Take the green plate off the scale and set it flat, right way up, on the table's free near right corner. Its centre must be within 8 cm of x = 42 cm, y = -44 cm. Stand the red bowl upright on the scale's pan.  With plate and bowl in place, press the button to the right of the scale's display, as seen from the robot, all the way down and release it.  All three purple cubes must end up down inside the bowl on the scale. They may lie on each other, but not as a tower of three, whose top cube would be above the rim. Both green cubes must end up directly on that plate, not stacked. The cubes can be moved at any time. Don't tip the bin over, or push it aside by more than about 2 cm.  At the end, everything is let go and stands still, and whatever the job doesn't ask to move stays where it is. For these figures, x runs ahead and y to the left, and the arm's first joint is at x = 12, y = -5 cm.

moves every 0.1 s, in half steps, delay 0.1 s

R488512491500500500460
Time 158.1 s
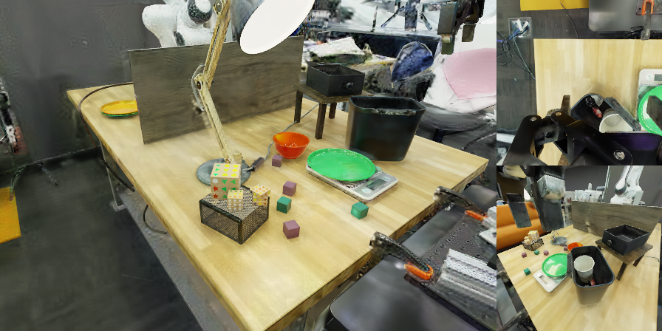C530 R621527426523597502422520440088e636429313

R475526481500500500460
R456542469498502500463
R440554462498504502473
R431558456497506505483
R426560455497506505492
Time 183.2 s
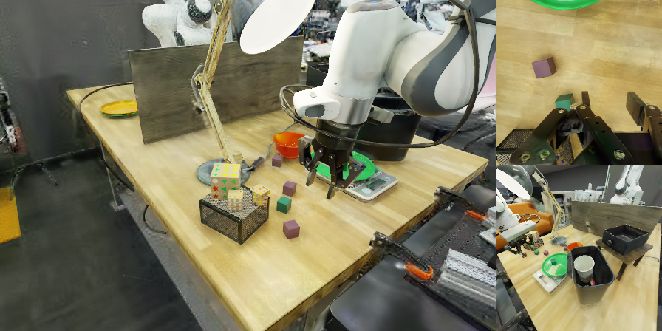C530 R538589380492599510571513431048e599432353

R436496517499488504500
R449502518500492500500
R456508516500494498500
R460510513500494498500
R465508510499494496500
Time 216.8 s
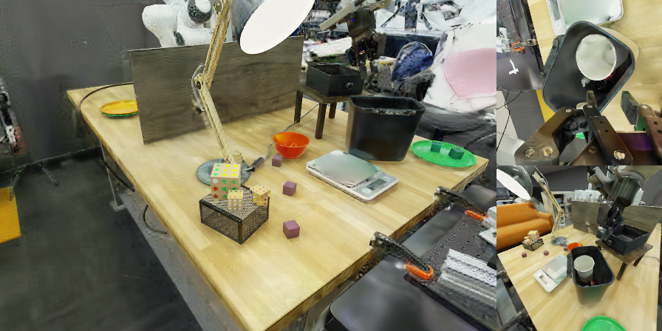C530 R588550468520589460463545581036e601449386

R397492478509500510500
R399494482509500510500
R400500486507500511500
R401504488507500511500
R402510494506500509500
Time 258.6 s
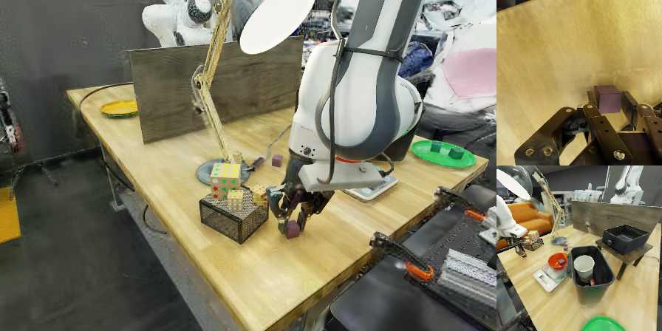C530 R525604364487599495406486470028e579441354

R500496500502498500472
R502496500502498500473
R502496500502498500473
hold
R502496502
R502496502
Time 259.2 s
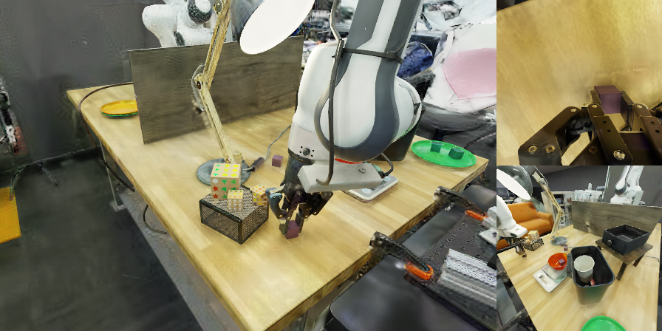C530 R525604364487599496406486469028e579442353

R502496502
R502496502
R502496502
R502496502
hold
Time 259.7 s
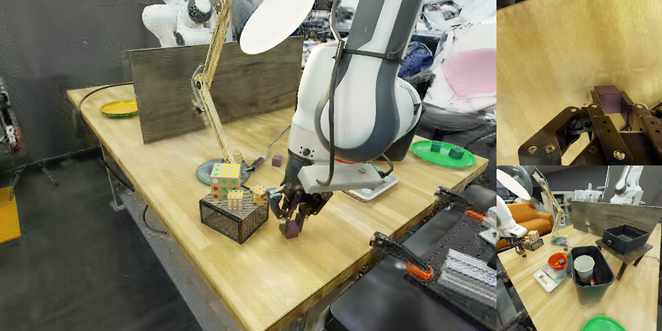C530 R525603364487599496406486469028e579442353

hold
hold
hold
hold
R503500497
R503500497
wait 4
R500480498
R500460498
R525424509
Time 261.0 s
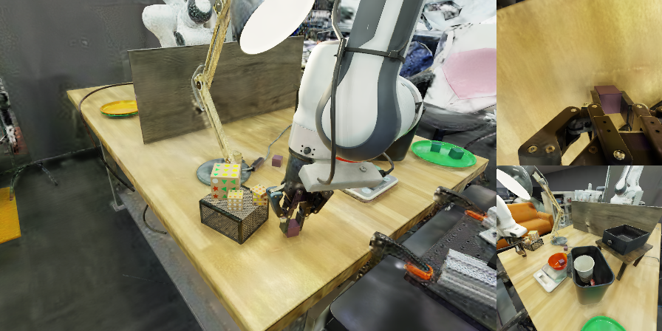C530 R525602364487599496406486468027e582439351

R550392519499502496490
R575400532501502494490
R591416541501502494490
R599442545501500494490
R601462549501498494490
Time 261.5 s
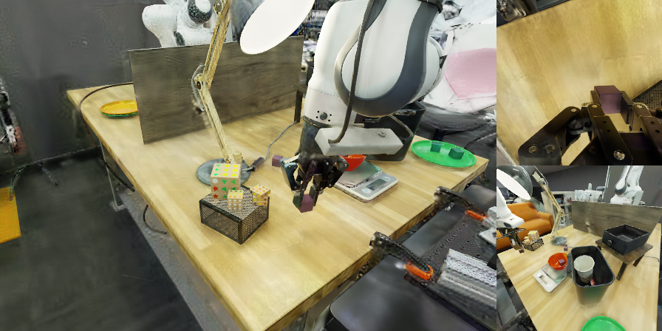C530 R535587369489599497405488470027e596431344

R595472556501496494490
R588474560501496494490
R579472566503496493490
R572470572503496493490
R567470579503496493490
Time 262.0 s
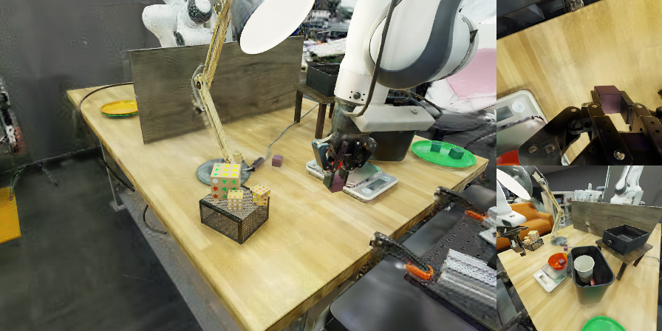C530 R550583379492600498405492470027e608427340

R564468582501496494490
R559470587501496494490
R555472590501496494490
R547474596503494493490
R541476599503494493490
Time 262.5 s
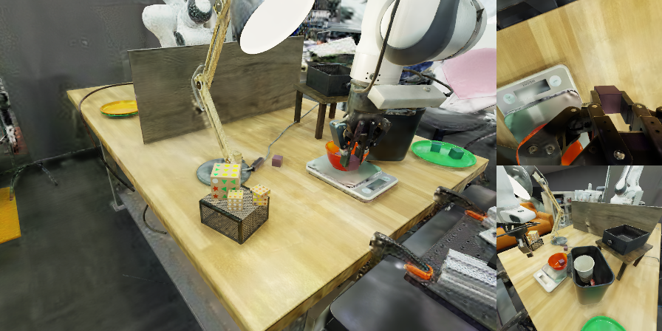C530 R561578393494600499405494470027e615426339

R538478604500496492490
R537482607500496492490
R535494609500496492490
R534506611500496492490
R529538600500496490490
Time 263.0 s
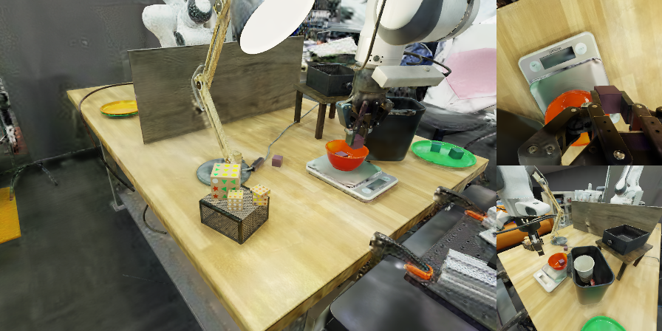C530 R567573409495600501405496470027e616426342

R526566588498496490490
R517566566498494490490
R510574551498494492490
R505574540501494494490
R504572534501496496490
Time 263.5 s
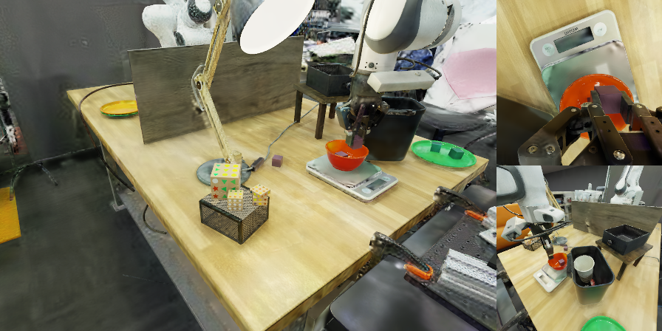C530 R570581416499600499405498470027e610429351

R503564530
R502558528
R500550527
R498540527
R498536525
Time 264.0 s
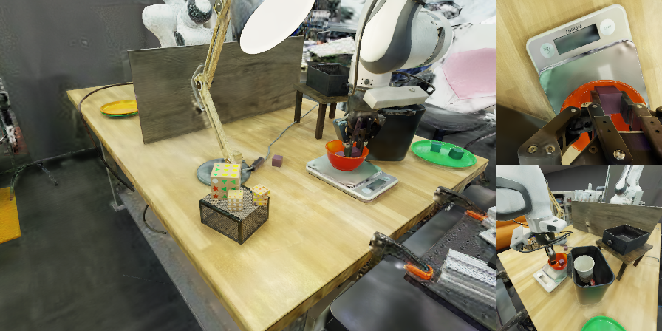C530 R570588417500600499405500470027e605431358

R498534525
R497536523
R497538523
R497536521
R497530521
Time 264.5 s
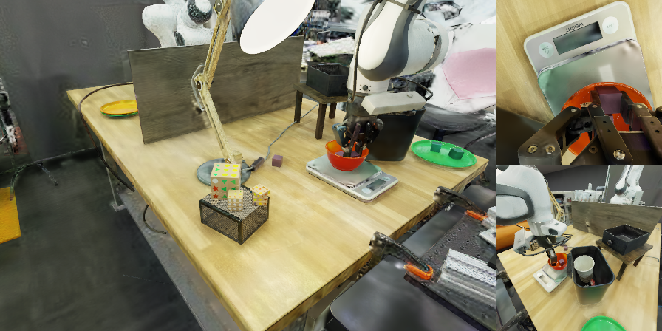C530 R570591417500600500405500469027e604433361

R497526521
R499522521
R499520521
R499518521
R498516519
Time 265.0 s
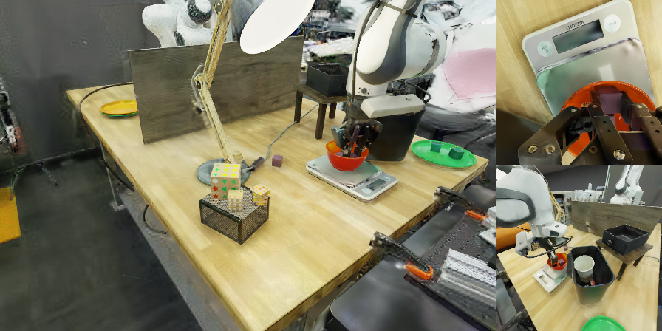C530 R570593418500600500405500469027e602434363

R499514513
R497508507
R498502502500500500514
R498498498500500500507
R500494498500500500507
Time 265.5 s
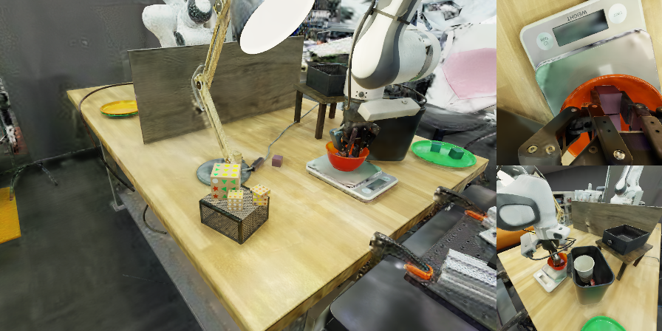C530 R570595420500600500405500468033e601436366

R502494498
R502494498
R502494498
R502494498
R502494498
R502494498
R502494498
R501496496
R503496495
R503498495
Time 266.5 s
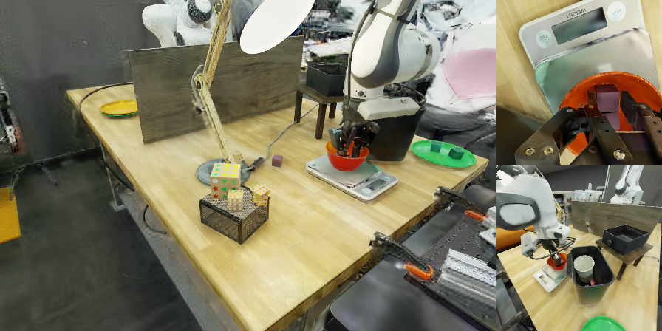C530 R570594421500600500405500468034e601435365

R503500493
R503500493
R503500495
R501500496
hold
hold
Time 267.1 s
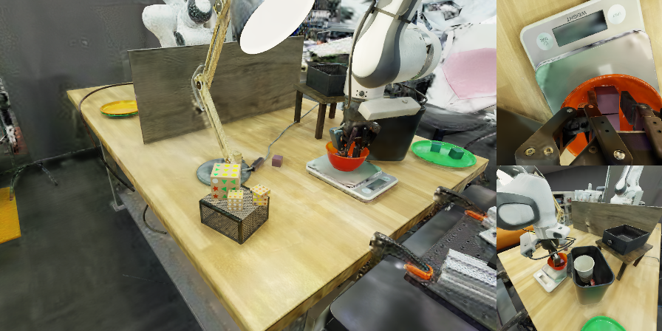C530 R570594420500600499405500468034e602435364

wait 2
R500480500
R500460500
R495414505498502498500
R492374508496502499500
R471380525491506498500
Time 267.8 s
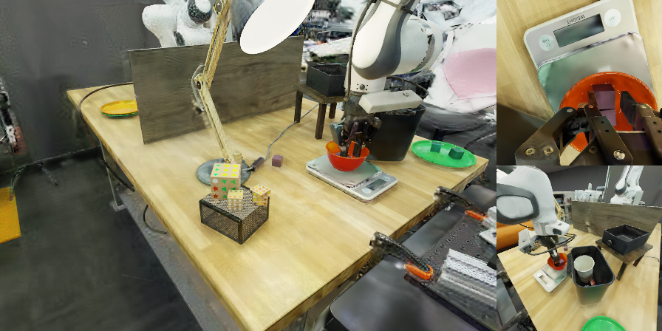C530 R570587419501600497405500468034e604433360

R454398541487508497500
R436440554482510494500
R424476562478512493500
R413508567475514491500
R405528569473514492500
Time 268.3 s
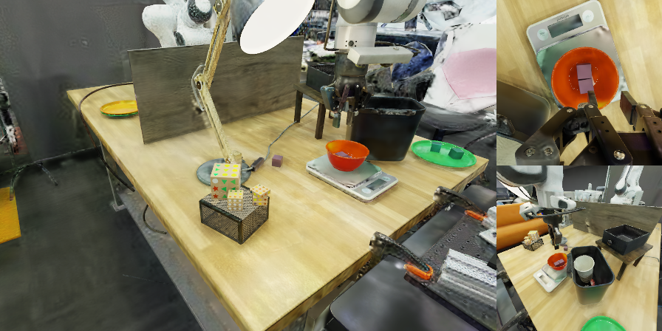C530 R560569425502599486404498472034e607431356

R401544570471514490500
R399552568471516490500
R397556569471516488500
R396558567471516490500
R396562565471516490500
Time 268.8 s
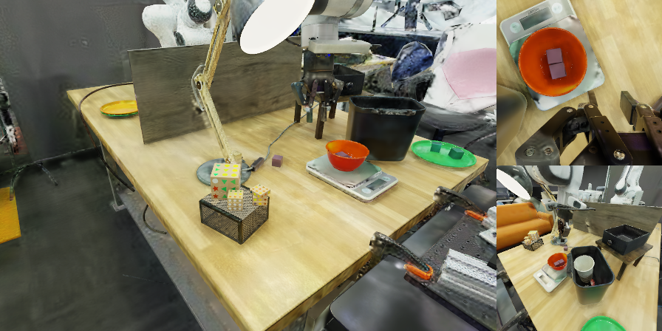C530 R545571433505595469402498479034e596440370

R397566562471516490500
R398574558473514492500
R403578553475514491500
R426570546482512494500
R441572536487510495500
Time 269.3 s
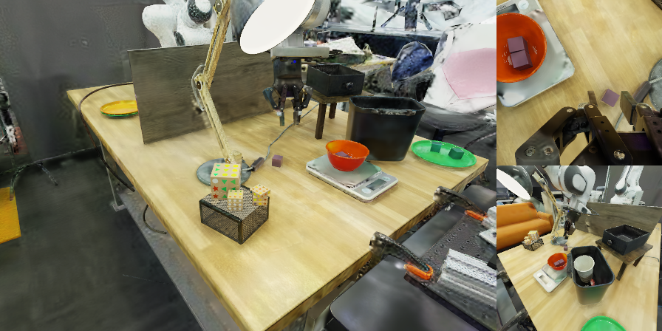C530 R529578438506589455401499484034e585456383

R453570527491510496500
R459566520493510495500
R465562516495508495500
R473550516495508497500
R480548513497508497500
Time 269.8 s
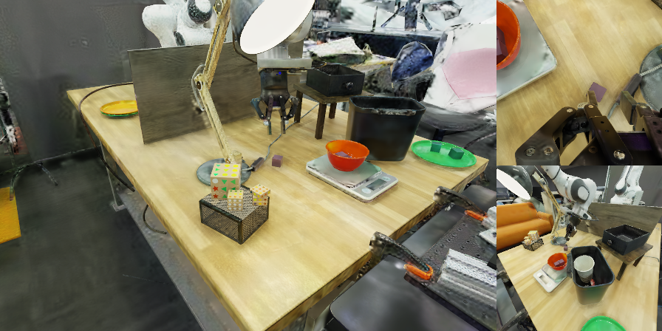C530 R522585439507587451401499485034e581465389

R488546511497508497500
R492540510499508496500
R494542508499506496500
R495542505500506498500
R495546503500506498500
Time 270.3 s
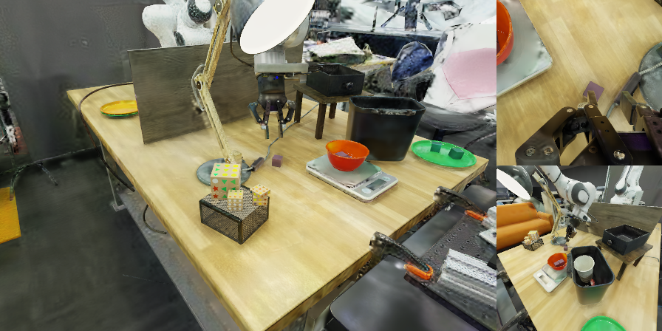C530 R522587439507587450401499485034e580468389

R494548501500508498500
R497548503502508498500
R495544505502508498500
R496540509502508500500
R496538511502508500500
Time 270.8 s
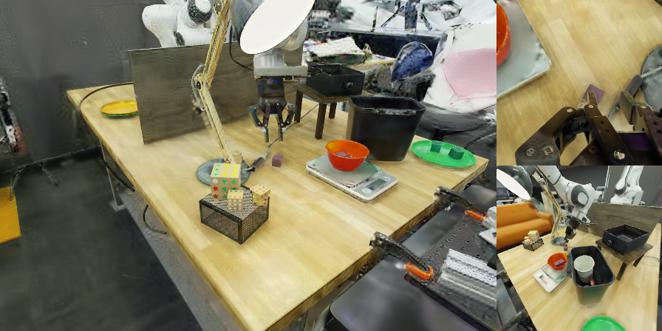C530 R522589438507586449401500485034e579469390

R496536511502508500500
R496536511502508500500
R496534511502506500500
R498524509
R497512507
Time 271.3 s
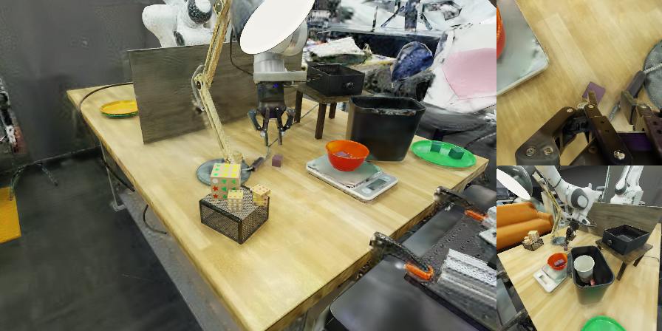C530 R522593438507586450401501488034e579470390

R495500507
R495494505
R497492503
R500496498
R501498496
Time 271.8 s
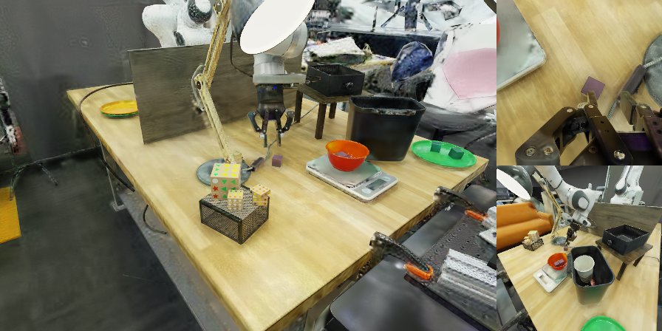C530 R521593440505587451401500489034e579472391

R503498495
R505498497
R505498497
R505498497
R505498497
R505498497
R504500499
hold
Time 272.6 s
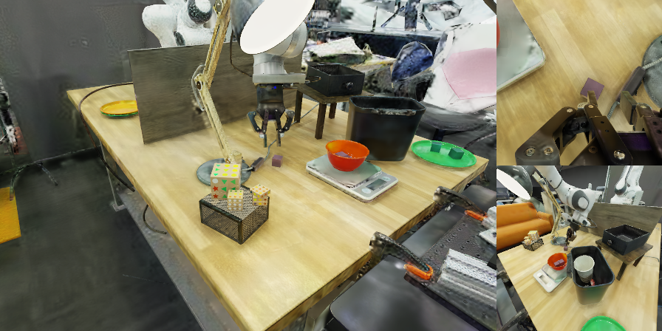C530 R521593439506586450401500489034e579472391

hold
hold
R501480506506516499514
R498462511510532498514
R507452513516546498511
R519448510518552500500
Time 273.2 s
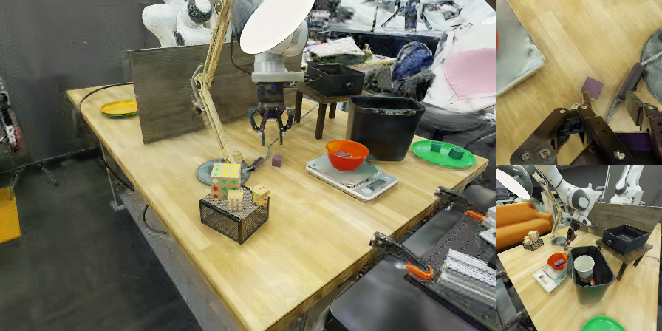C530 R520591441502588452400502500048e580469390

R534466498518554500500
R540484487516550500500
R539498481515542501500
R530508477513532501500
R517510478511524502500
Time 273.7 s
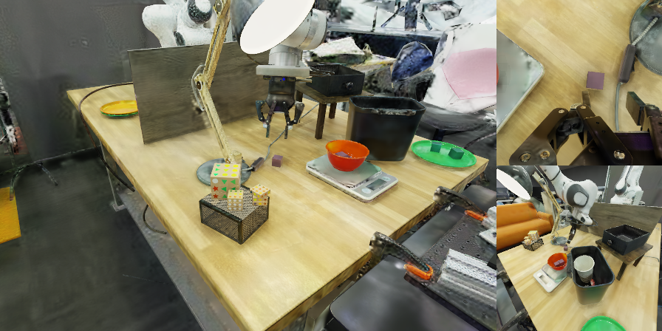C530 R525589442491591461404502527048e584460386

R510510479509516502500
R502508483507512503500
R498508484504508501500
R495508487504506501500
R493506489505504503500
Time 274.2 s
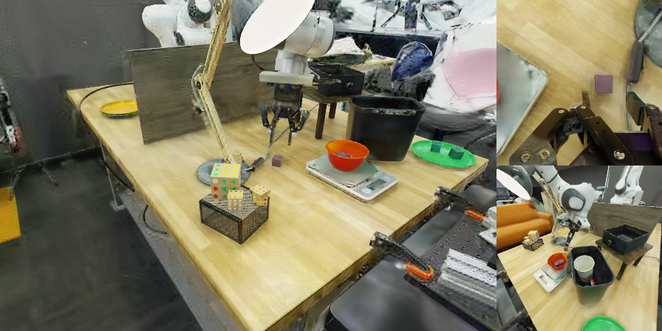C530 R527592440489592462406503533048e585458385

R494504493505504503500
R495500495505504503500
R495498497505504503500
R495498497505502503500
R495498497505502503500
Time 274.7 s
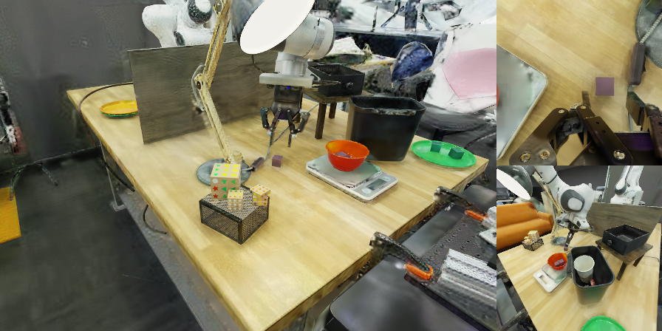C530 R526593440489592463406502534048e584458385

R497498495
R499494494
R499494496
R502494498
R502496500
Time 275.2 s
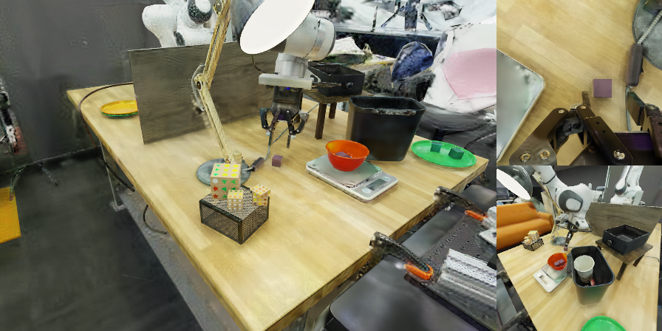C530 R526593439487593464406501535048e584457384

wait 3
R501502504
R501502504
R501502504
R501502504
R499502504
R498502502
hold
hold
R497520497
R494534491500502500500
R493544489
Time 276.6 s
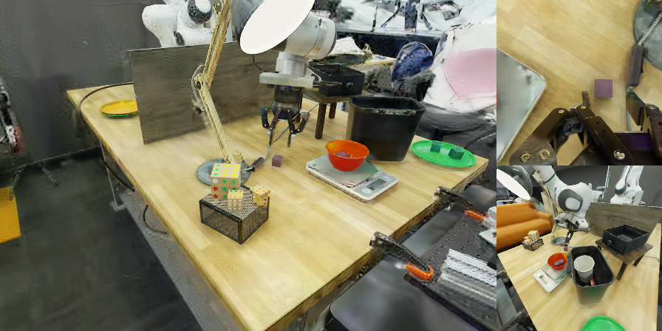C530 R526593439487593465406500535048e584457384

R493548485
R491544486
R491536486
R491528488
R491524488
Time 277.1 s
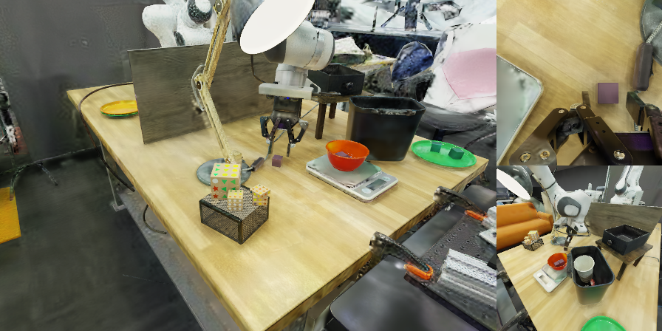C530 R526600437487593465406501535048e583459385

R491524490
R491524488
R491520490
R492516492
R494512493
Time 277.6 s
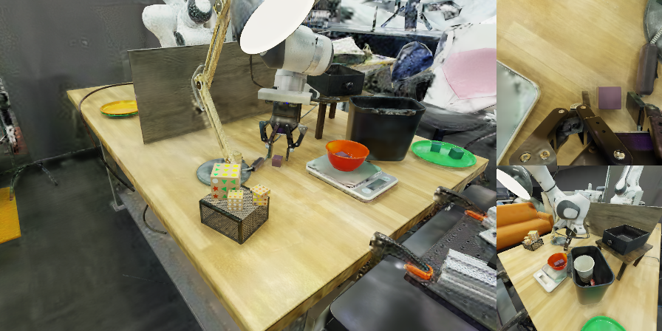C530 R525602436487593465406501535048e582461386

R495508495
R495508495
R495508495
R495508495
R497506497500502500460
R498502498500502500460
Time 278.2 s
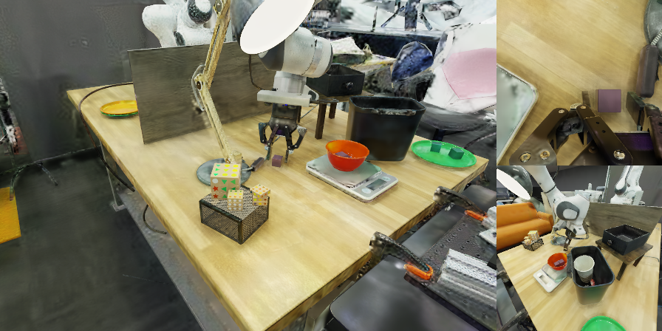C530 R525603435487593465406500535045e582461386

R500500500500502500460
R500498500500502500464
R500498500500500500474
R500498500500500500474
R500498500500500500474
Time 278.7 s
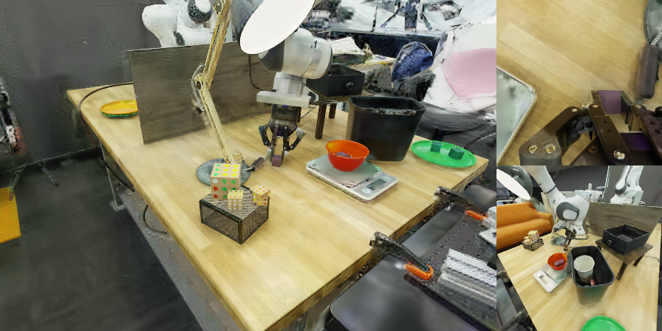C530 R524604435487593465407500536026e582460385

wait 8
R500478500
R502458500
R527420492500484500490
R555386481500468498490
R584384471499456496490
R602396469499450496490
R611418464497446497490
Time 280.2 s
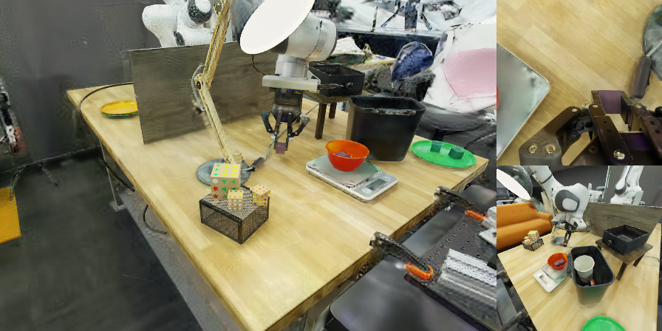C530 R529589435491593464402498520026e586453381

R615436464497444497490
R615448464497444495490
R613452466499442494490
R613456466499442496490
R613458466499444496490
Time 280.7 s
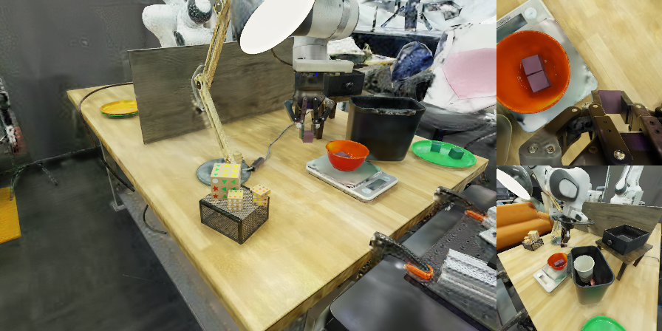C530 R547581430504593463401499486026e593444375

R617468465499446496490
R613478466499450496490
R588484474499462496490
R570502482499470496490
R555516489502476498490
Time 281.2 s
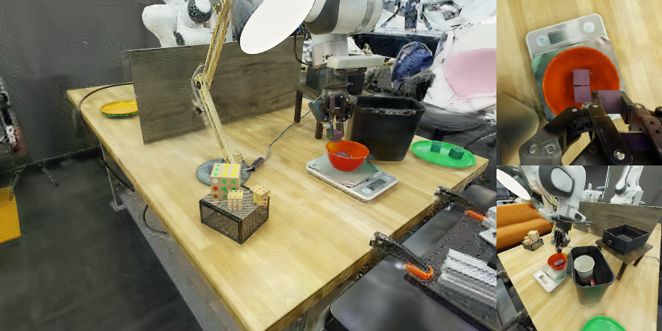C530 R562579424514592464408499461026e598439370

R548526495503480497490
R543526498503482497490
R533524503503486497490
R525522509502490498490
R517516512502494498490
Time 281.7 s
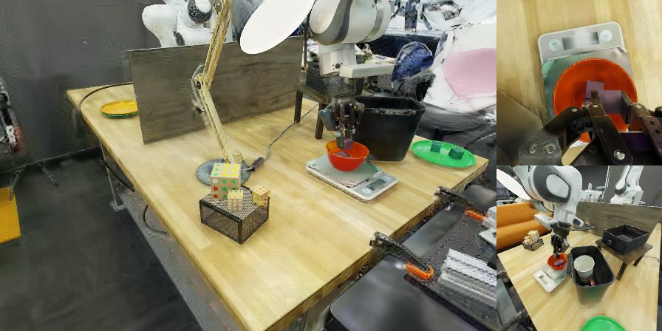C530 R567583422517593466411499454026e599439370

R516518515502494498490
R514520515502496498490
R513524513
R513526513
R513522513
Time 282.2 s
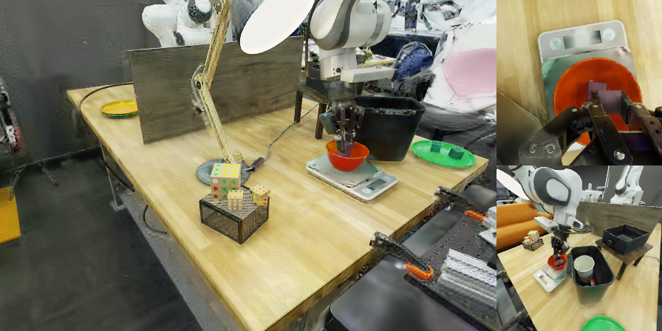C530 R567586422517593466411499454026e598439371

R513516513
R511510514
R511506514
R509504512
R507504511
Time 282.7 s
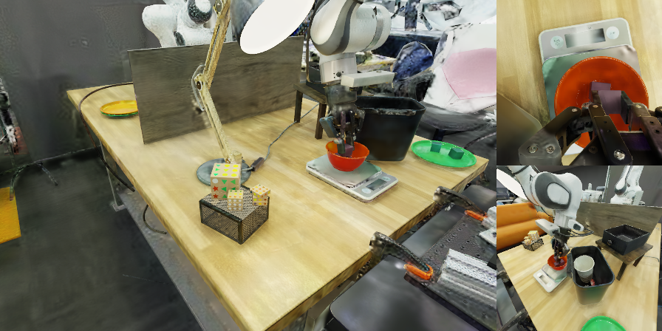C530 R568588422517593467412499453026e598440372

R502502508
R499502506
R497500505
R498500502500500500514
R498500500500500500508
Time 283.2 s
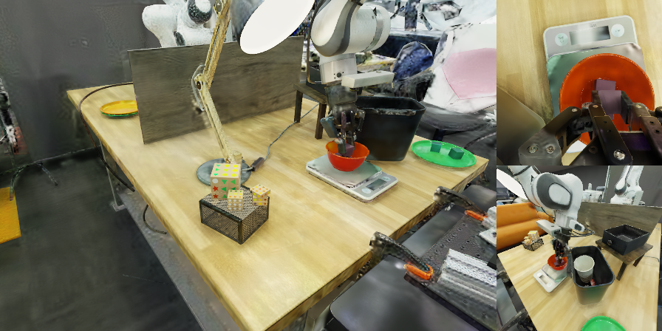C530 R569588424518593467412500452026e598441373

R500498498500500500508
hold
hold
hold
hold
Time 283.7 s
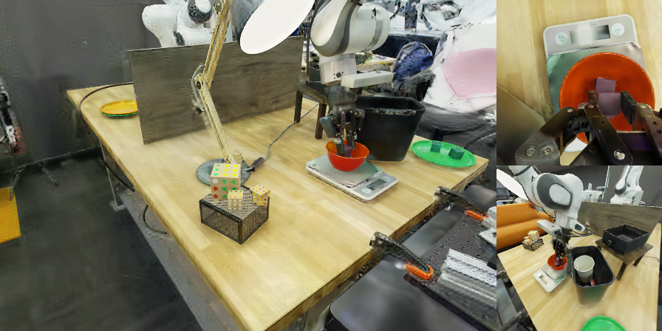C530 R569588424518593467412500452034e598440372

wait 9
R500478498500500500540
R500458498500500500540
R493416497500500500540
R487378495500500498540
R495384497500500498533
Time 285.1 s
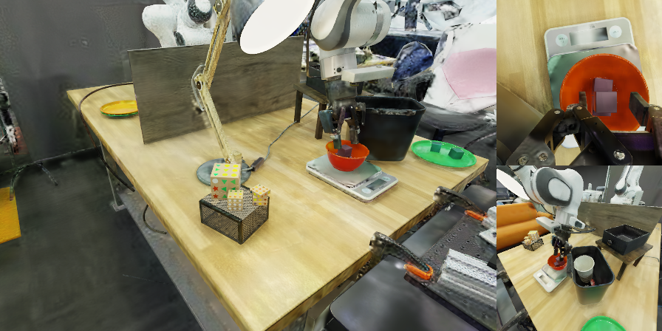C530 R568581424518593467413500452064e599438370

R507404496502500498524
R513444495502502498515
R515476493500502498506
R512496491
R512502491
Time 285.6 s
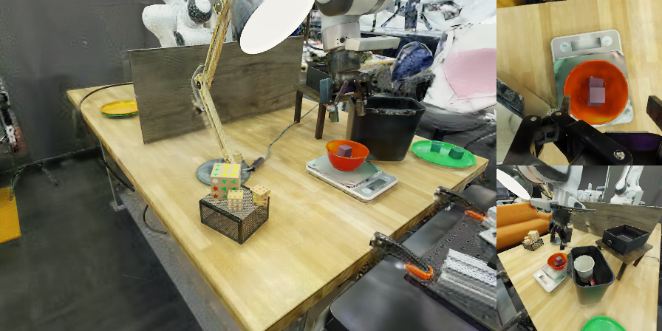C530 R567569424518593468413500451088e604434363

R510502491
R509500494
R507500496
R506498499
hold
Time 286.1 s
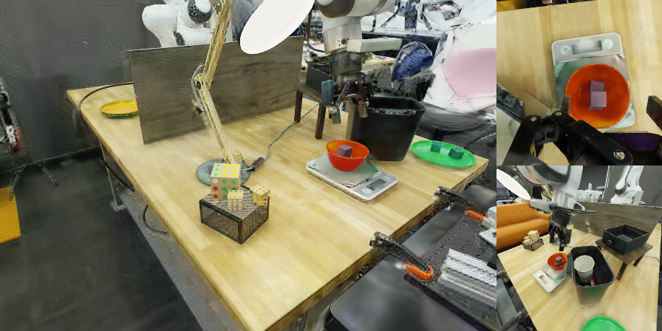C530 R569570423518593467413500451088e604434363

hold
hold
hold
hold
hold
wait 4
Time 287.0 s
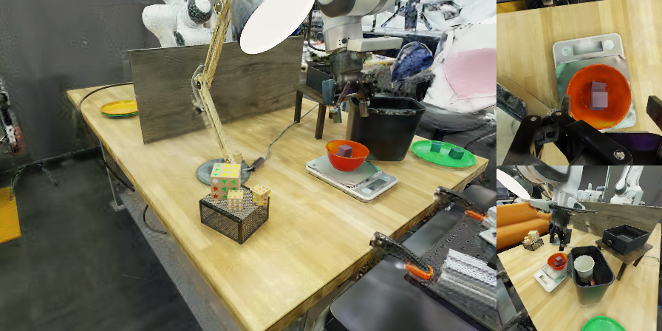C530 R569569424518593467413500451088e604434363

hold
hold
hold
hold
